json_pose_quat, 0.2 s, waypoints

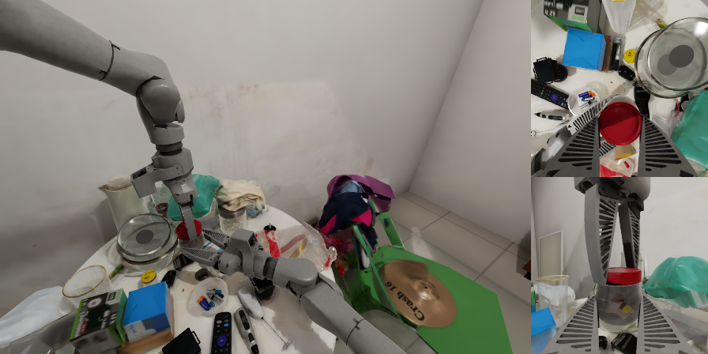R 506 243 152, 37 93 0, 93 -37 0, 69. L 508 248 206, 0 0 -100, 85 52 0, 70. Base. Camera 42 23 642, 87 0 -50, 0 -100 -1
{"right": {"position": [0.506, 0.243, 0.152], "rotation": [0.398, -0.586, -0.396, -0.585], "gripper": 0.069}, "left": {"position": [0.508, 0.248, 0.206], "rotation": [0.001, 0.490, 0.871, -0.001], "gripper": 0.070}, "base": [0.000, 0.000, 0.000]}

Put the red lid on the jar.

{"right": {"rotation": [0.398, -0.586, -0.396, -0.584], "gripper": 0.028}, "left": {"position": [0.508, 0.248, 0.205], "gripper": 0.029}, "base": [0.000, 0.000, 0.001]}
